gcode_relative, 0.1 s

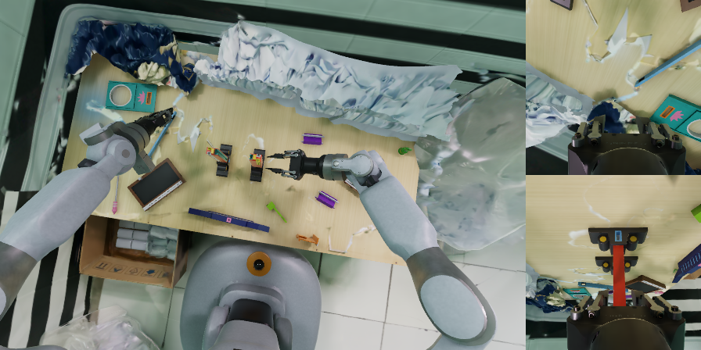R 567 18 139, -1 86 -51, -100 -1 1, 34. L 678 372 152, 60 0 -80, -34 91 -25, 48. Camera 473 15 987, 6 2 -100, 15 -99 -1

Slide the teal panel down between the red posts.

T1 G91 G1 X0.0 Y0.0 Z0.0 A0.0 B0.0 C0.0 S33.8
T2 G91 G1 X9.5 Y27.7 Z-18.4 A2.4 B-1.2 C-1.6 S47.8
